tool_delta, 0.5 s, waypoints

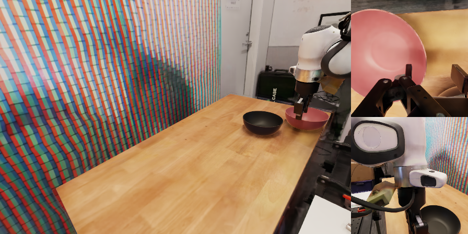R 518 364 691, 15 98 12, -74 19 -65, 54. Camera 460, -3 43 90, 100 8 0

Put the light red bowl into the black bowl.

R494495503501499500499
